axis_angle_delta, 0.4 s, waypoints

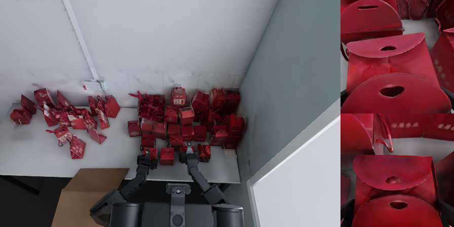R 459 -91 87, 61 5 -79, 10 -100 1, 91. L 430 170 76, 76 -13 -64, -17 -99 0, 92. Camera -113 43 1385, 57 0 -82, 3 -100 2

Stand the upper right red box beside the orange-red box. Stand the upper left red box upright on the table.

right position: -0.9 0.6 0.3; rotation: 0.40 0.83 0.40 1.4; gripper: 10.0
left position: -0.5 0.5 0.2; rotation: 0.32 -0.06 0.95 0.6; gripper: 10.0
